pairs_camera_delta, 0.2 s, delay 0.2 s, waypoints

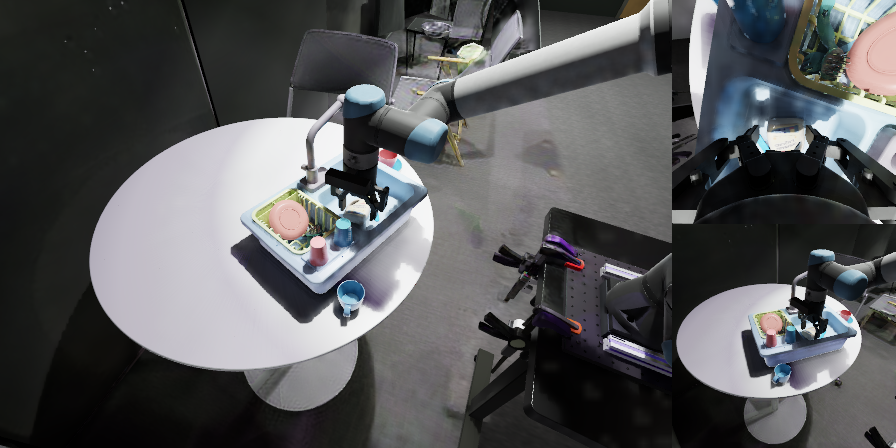R 54 -33 817, 1 67 74, -89 -33 31, 70. Camera 658, 0 -67 -74

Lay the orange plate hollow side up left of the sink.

position x=-1 y=-27 z=-29 rotation rx=+0.0 ry=-0.3 rz=+0.5 grip=+1
